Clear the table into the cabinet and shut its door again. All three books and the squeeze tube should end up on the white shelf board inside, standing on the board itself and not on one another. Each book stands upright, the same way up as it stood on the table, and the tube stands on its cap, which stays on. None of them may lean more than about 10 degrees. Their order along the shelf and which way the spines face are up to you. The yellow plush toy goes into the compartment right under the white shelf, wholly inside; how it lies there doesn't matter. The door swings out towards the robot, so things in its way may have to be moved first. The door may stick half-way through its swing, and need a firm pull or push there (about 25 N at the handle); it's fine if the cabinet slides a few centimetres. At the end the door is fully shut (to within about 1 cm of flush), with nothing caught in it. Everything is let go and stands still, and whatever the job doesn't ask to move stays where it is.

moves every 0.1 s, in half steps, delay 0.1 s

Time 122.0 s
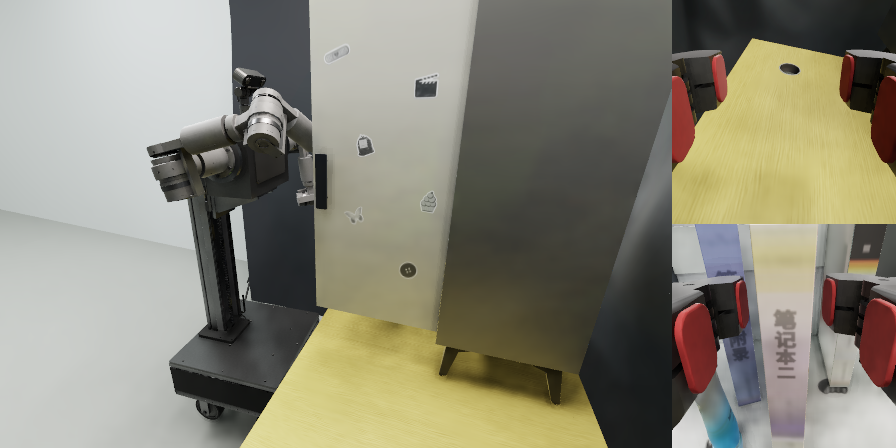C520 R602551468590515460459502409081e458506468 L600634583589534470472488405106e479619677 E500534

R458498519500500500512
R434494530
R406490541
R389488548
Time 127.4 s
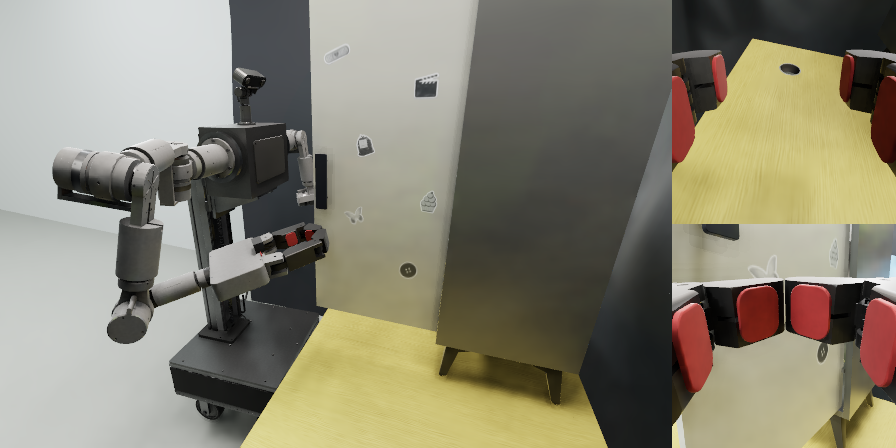C520 R496579442591478534535500406001e409538401 L600634583589534470472488405106e478619677 E500534

R512500534
R513500536
R513500536
R513500538501500498499
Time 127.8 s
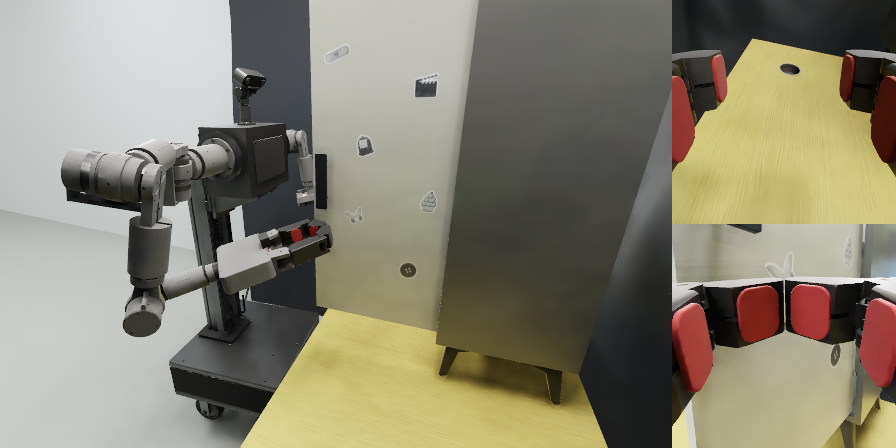C520 R498579448591478534535500406001e413539401 L600634583589534470472488405106e478619677 E500534

R514500540503500495499
R517502549504500493499
R521500556505500490499
R526502559505502490499
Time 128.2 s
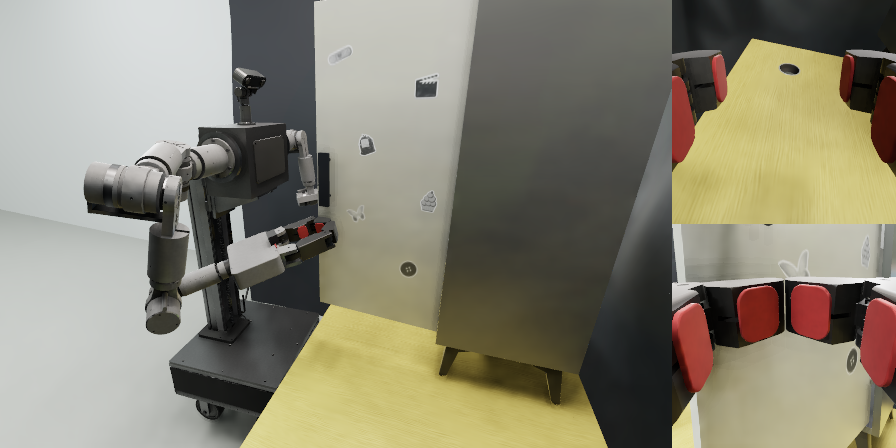C520 R502580458590474534535500406001e420546404 L600634583589534470472488405106e479619677 E500534

R527502557503502491499
R529502556503502491499
R531502555505500490499
R535502554504500493499
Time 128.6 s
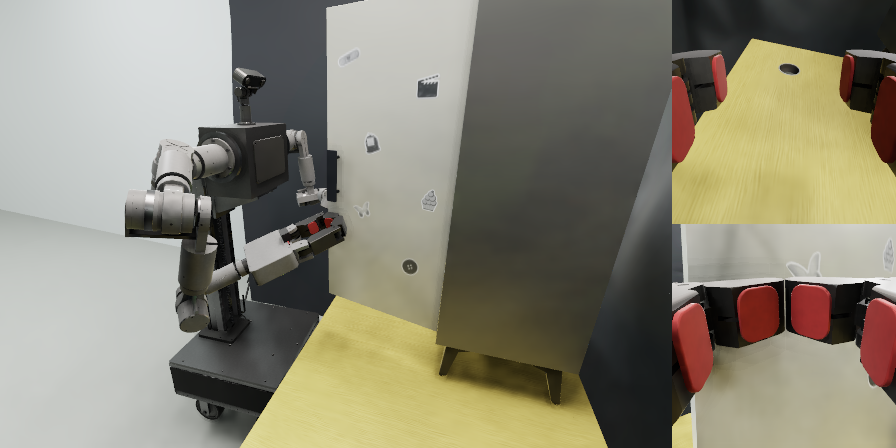C520 R508580469589466532534500406001e430557410 L600634583589534470472488405106e479619677 E500534

R538500551503502495499e528530525
R542500550e523520522
R541502548
R545500545
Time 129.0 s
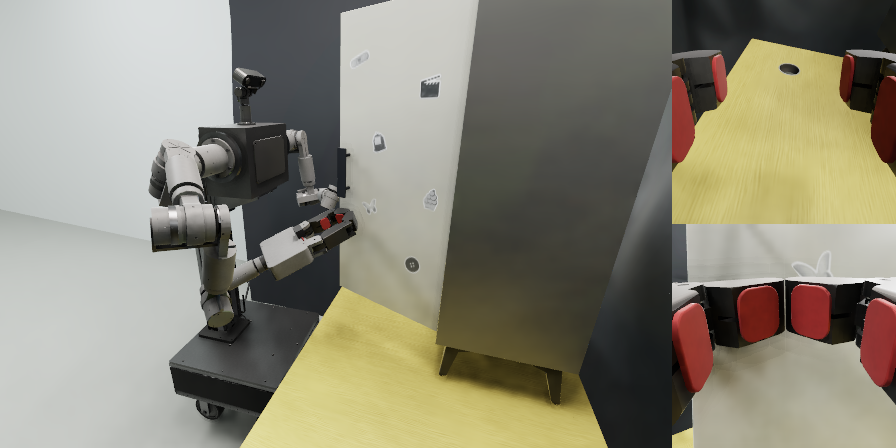C520 R516579480588462530533500406001e437563415 L600634583589534470472488405106e479619677 E500534

R547500545500502500499
R548500542
R549500539
R553502538500502500499
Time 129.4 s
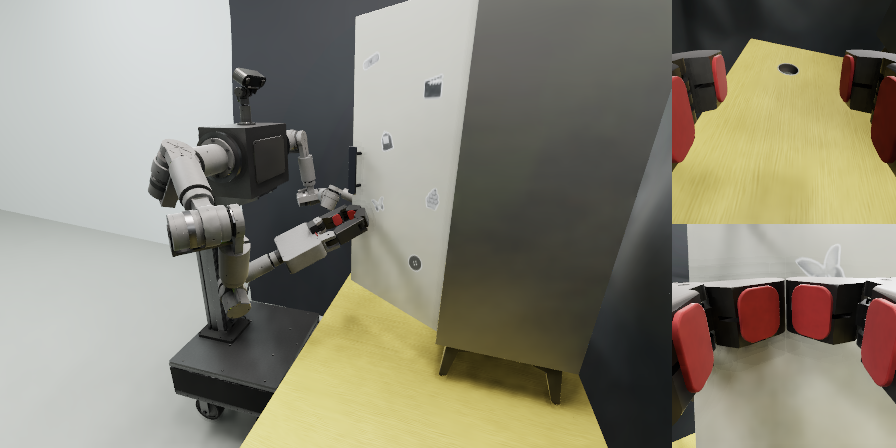C520 R524580487588462529532501405001e441565420 L600634583589534469472488405106e479619677 E500534

R557502535
R557500531499502502500
R557502529499504504500
R558502526498506507500
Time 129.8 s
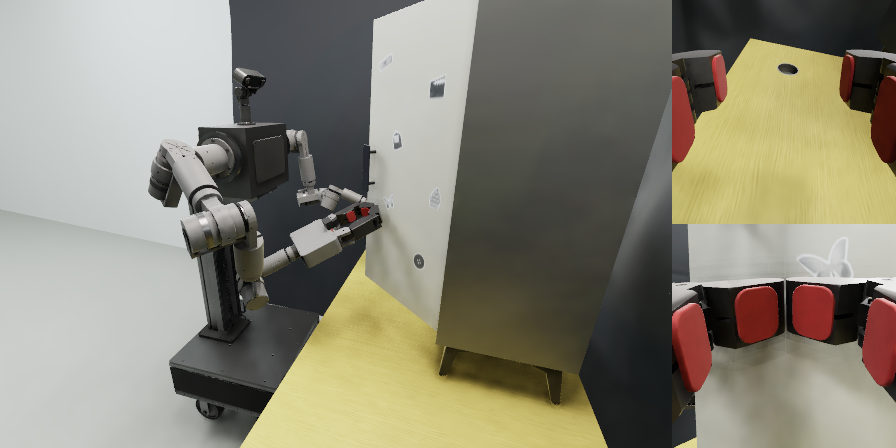C520 R536580495589463528530501405001e447564425 L600634582589534469472488405106e479619677 E500534

R559500524497506511500
R562500519496506514500
R562502517495506512500
R563500514495506512500
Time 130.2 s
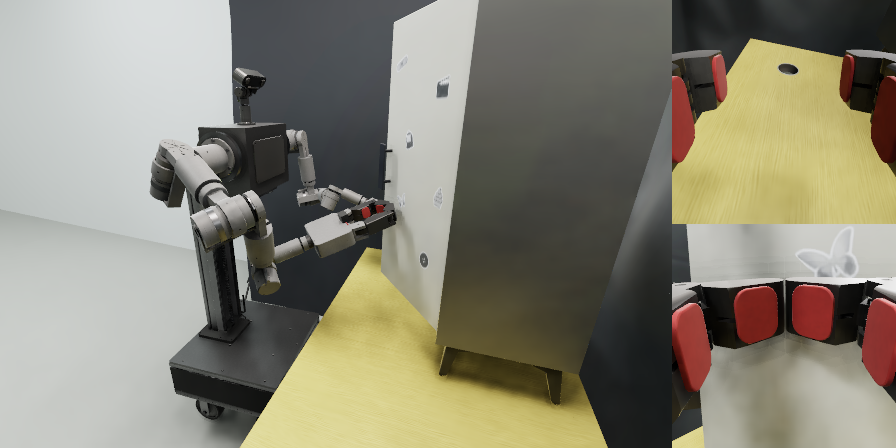C520 R549580499592471525526501403001e451559428 L600634583589534469472488405106e479619677 E500534

R562500513498506513500
R563498508498506513500
R563500508497506511500
R564498504497508511500e516460520
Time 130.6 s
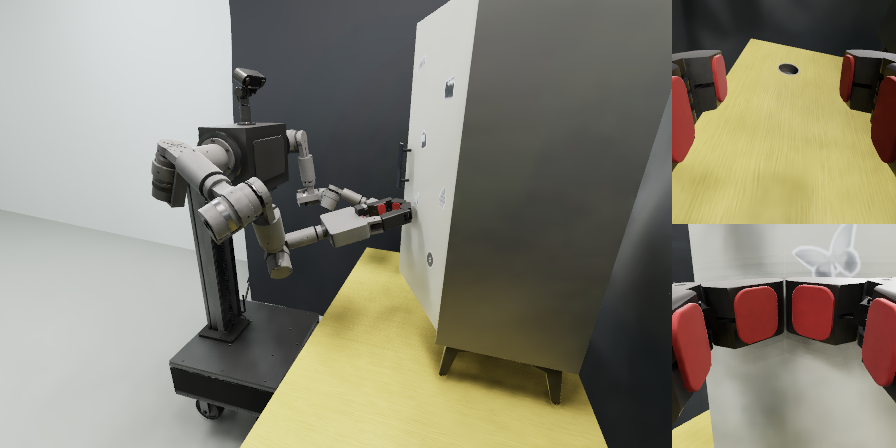C520 R563580501596480521522501402001e454552431 L600634583589534469472488405106e479619677 E500534

R563500502498508513500e515456521
R562498498498506513500
R563500496498506513500
R558500491497506511500
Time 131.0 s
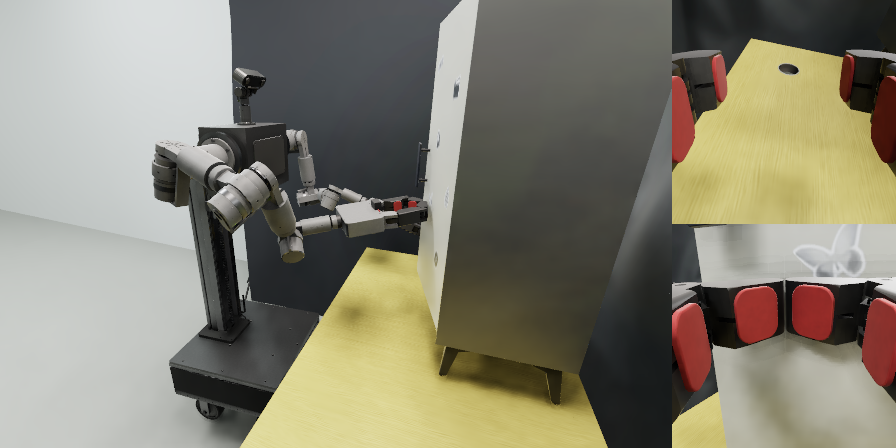C520 R574580502598488517517501402001e457545434 L600634583589534470472488405106e479619677 E500534

R550498491499504511500
R540500494498504509500
R534498494498504507500
R526500496498504507500
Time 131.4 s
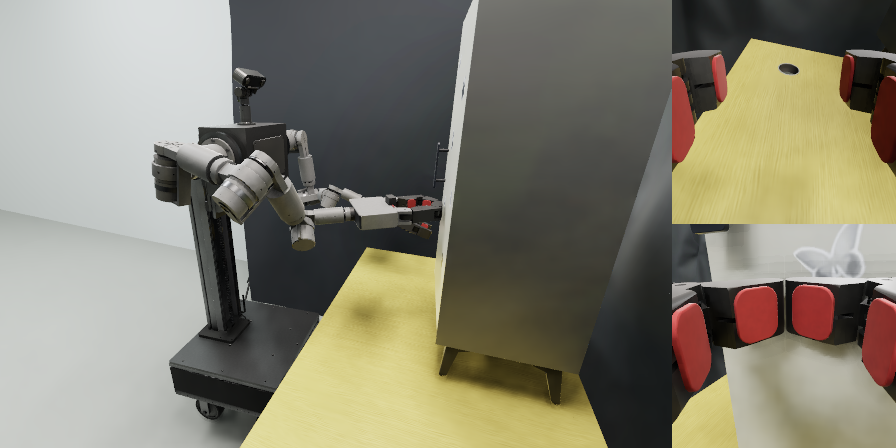C520 R586580500599497513513500401001e457539436 L600634583589534470472488405106e479619677 E500534

R521500494500504506500
R510500497
hold
hold
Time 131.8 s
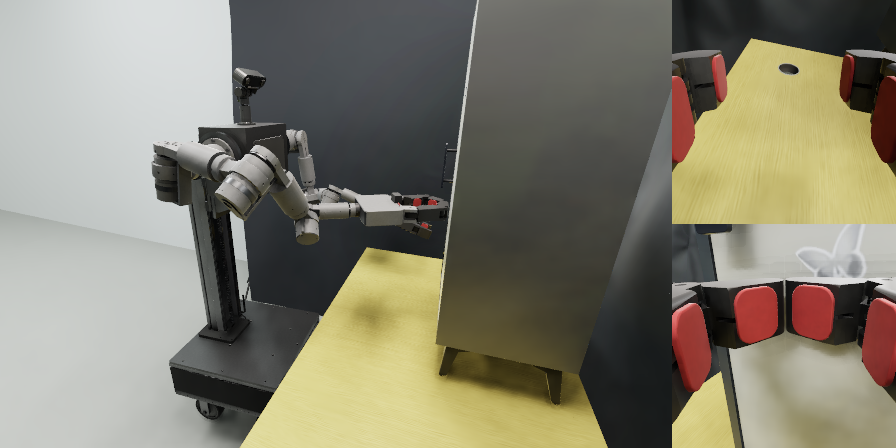C520 R589580499599500511511501401001e458537437 L600634583589534470472488405106e479619677 E500534

hold
R502500499
R504500499
R504500499
R504500499
hold
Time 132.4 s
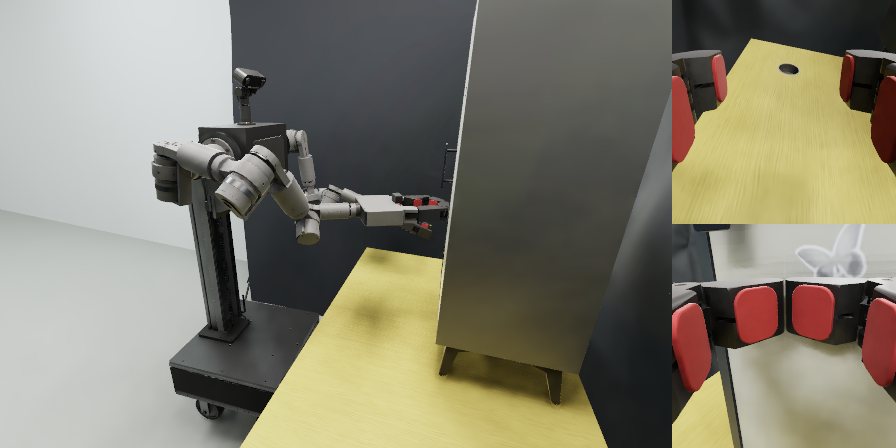C520 R590580499599500511511500401001e458537437 L600634583589534470472488405106e479619677 E500534

R504500499
R504500499
R506500498
R506500500
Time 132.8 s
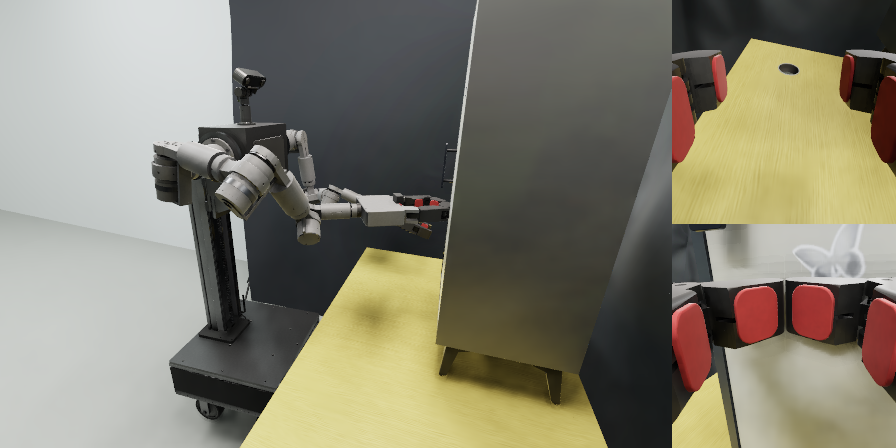C520 R590580498599500511511500401001e458537437 L600634583589534470472488405106e479619677 E500534

R500500500
R500500500
hold
R500500500
R496500499
R496500499
hold
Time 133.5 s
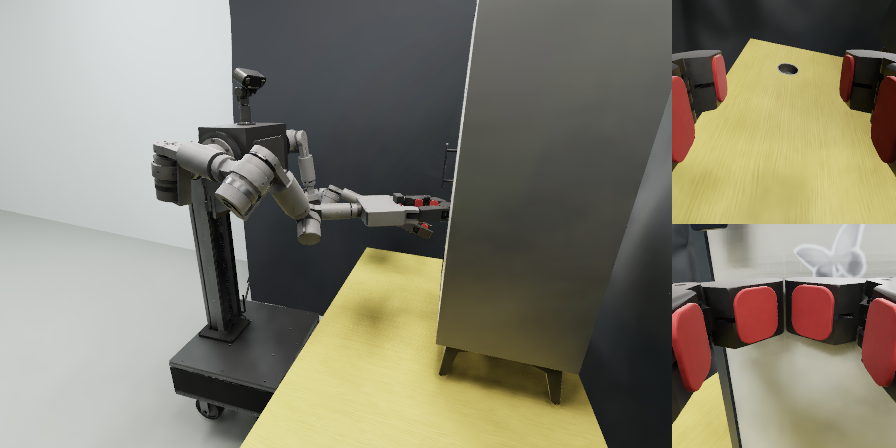C520 R590580499599500511511500401001e458537437 L600634583589534469472488405106e479619677 E500534

R489498497
R480498498
R455500495
R434498490
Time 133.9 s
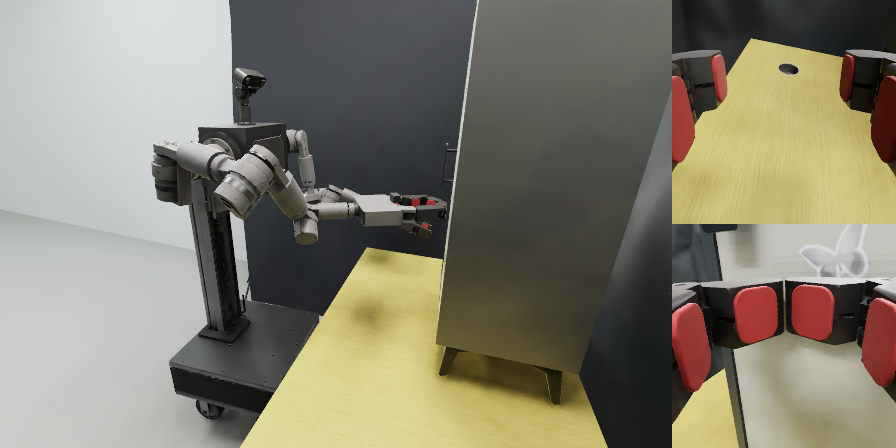C520 R588580499599500512512501401001e458536437 L600634583589534469472488405106e479619677 E500534

R411500487500500500540
R397498485500500500540
R406498486500500500540
R421496486499502498540
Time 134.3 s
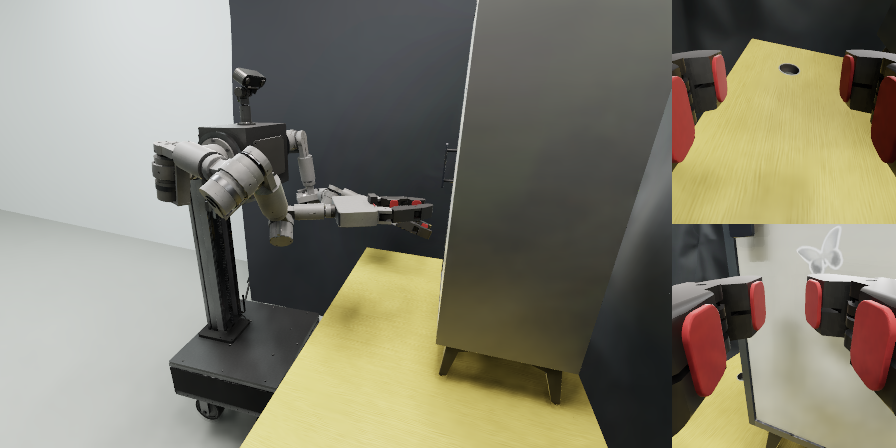C520 R568581498599501512512501401038e454537431 L600634583589534470472488405106e479619677 E500534

R447498491499500498540e498498499
R467500495500500500534e499492502
R487498498500500500539
R498498499500500500513
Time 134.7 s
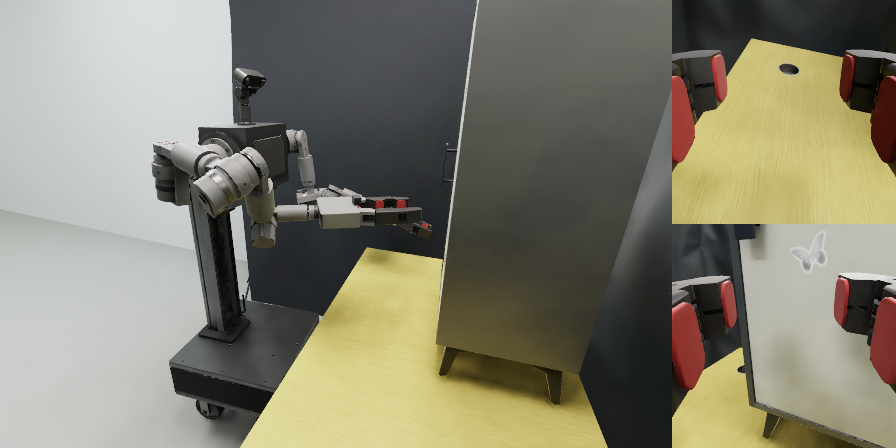C520 R558581496599500512512500401101e453537430 L600634583589534470472488405106e479619677 E500534

hold
hold
hold
hold
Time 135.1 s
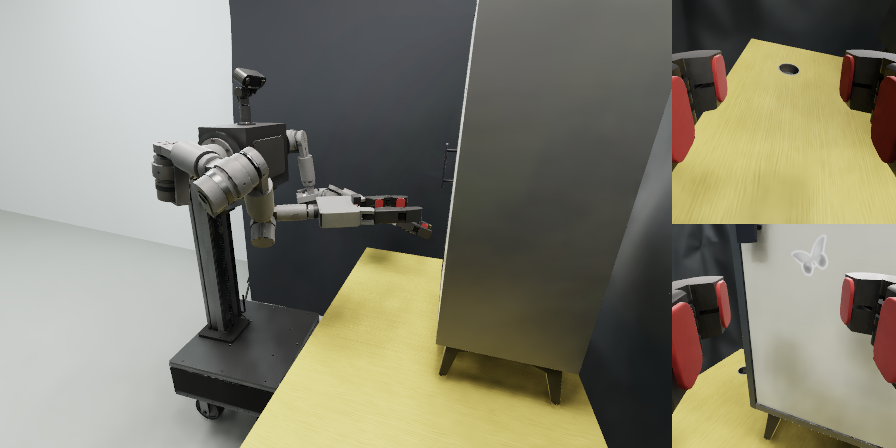C520 R558580496599500512512500401106e453537430 L600634583589534470472488405106e479619677 E500534

hold
hold
hold
hold
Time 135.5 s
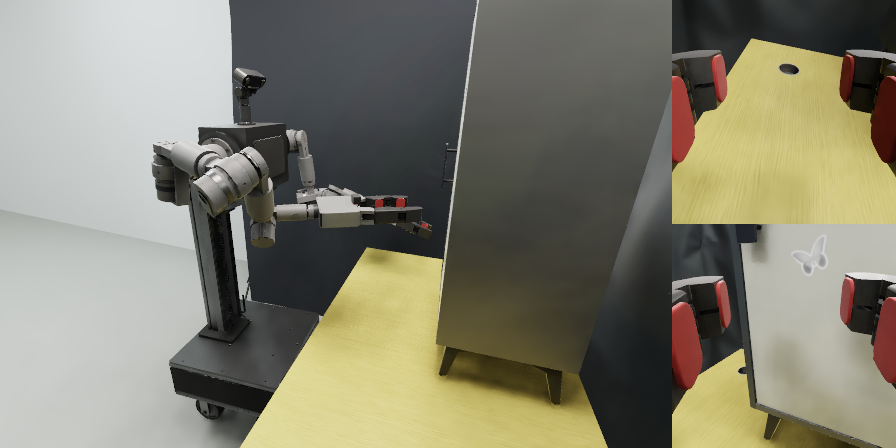C520 R558580496599500512512500401106e453537430 L600634583589534470472488405106e479619677 E500534

hold
hold
hold
hold
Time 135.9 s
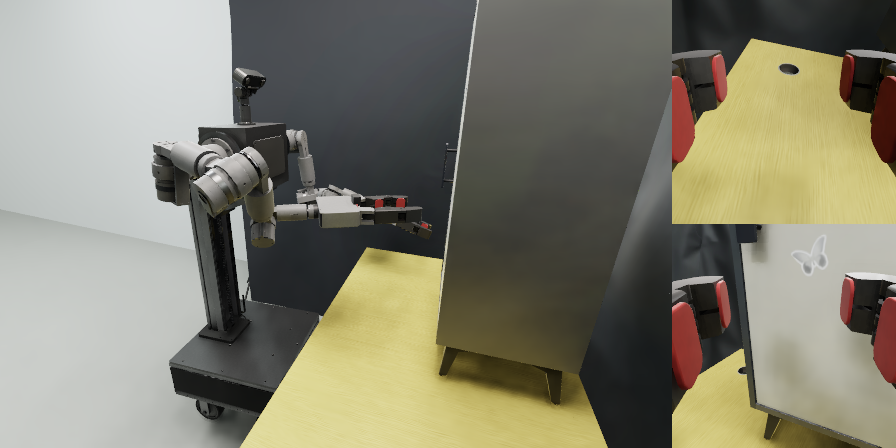C520 R558580496599500512512500401106e453537430 L600634583589534470472488405106e479619677 E500534

hold
hold
hold
hold
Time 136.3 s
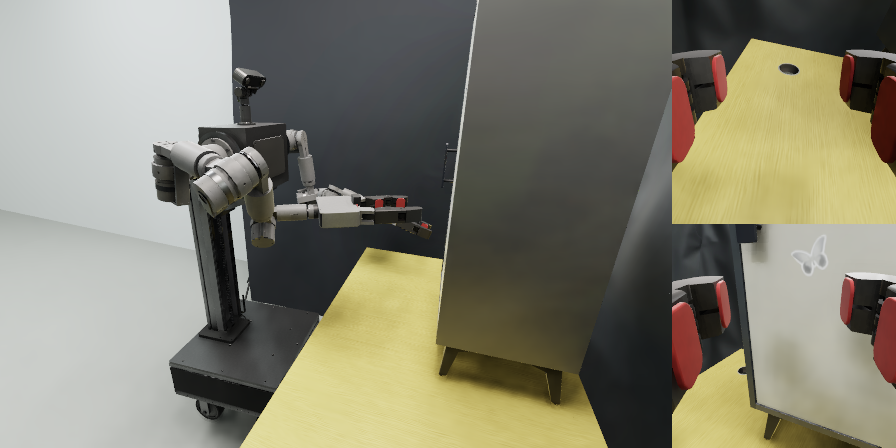C520 R558580496599500512512500401106e453537430 L600634583589534470472488405106e479619677 E500534

done
